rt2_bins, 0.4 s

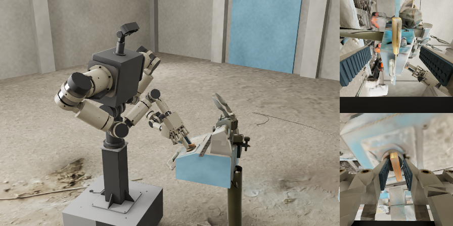R 499 -182 870, 61 -5 -79, 23 97 12, 23. L 364 129 760, 87 -49 2, 0 5 100, 74. Camera 983 -1730 1634, -33 88 -34, 94 35 0

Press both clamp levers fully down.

0 126 128 133 128 128 128 160 128 128 128 128 128 128 0
